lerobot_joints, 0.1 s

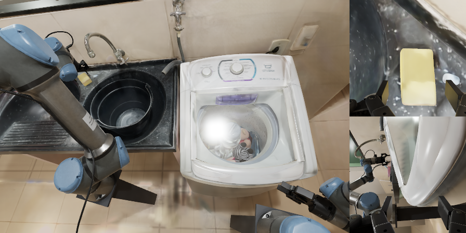R joints -134 -134 -146 -66 155 -78, 177 -399 -33, 34 94 -10, -4 -10 -99, 60. L joints -46 -116 -109 -26 93 -11, 541 739 61, 19 27 -94, 82 -58 0, 75. Camera -3 -102 821, 43 23 -87, 25 -96 -14
{"right_j1.pos": -134.5, "right_j2.pos": -133.9, "right_j3.pos": -145.7, "right_j4.pos": -66.2, "right_j5.pos": 154.9, "right_j6.pos": -78.0, "right_grip.pos": 69, "left_j1.pos": -45.7, "left_j2.pos": -115.6, "left_j3.pos": -109.2, "left_j4.pos": -26.2, "left_j5.pos": 93.3, "left_j6.pos": -10.6, "left_grip.pos": 85}

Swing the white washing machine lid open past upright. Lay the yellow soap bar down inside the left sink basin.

{"right_j1.pos": -133.5, "right_j2.pos": -133.9, "right_j3.pos": -145.7, "right_j4.pos": -65.7, "right_j5.pos": 155.8, "right_j6.pos": -77.3, "right_grip.pos": 68, "left_j1.pos": -45.8, "left_j2.pos": -117.5, "left_j3.pos": -109.1, "left_j4.pos": -24.4, "left_j5.pos": 93.4, "left_j6.pos": -10.7, "left_grip.pos": 85}
